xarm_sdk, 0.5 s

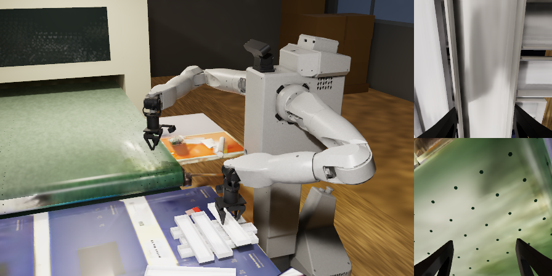R 525 -251 193, 0 0 -100, 48 88 0, 62. L 354 303 73, 0 -8 -100, -100 -4 0, 54. Base. Camera 883 1662 936, -29 -89 -34, -95 31 0
right.set_servo_cartesian([524.6, -251.2, 193.3, -180.0, -0.2, 151.5])
right.set_gripper_position(584)
left.set_servo_cartesian([353.7, 302.7, 73.4, 179.8, -4.7, -87.9])
left.set_gripper_position(512)
base.move(0.0, 0.0, 0.0)

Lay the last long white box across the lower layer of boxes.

right.set_servo_cartesian([524.6, -251.1, 193.3, -180.0, -0.2, 151.6])
right.set_gripper_position(575)
left.set_servo_cartesian([351.5, 302.8, 54.2, 179.9, -4.7, -87.9])
left.set_gripper_position(482)
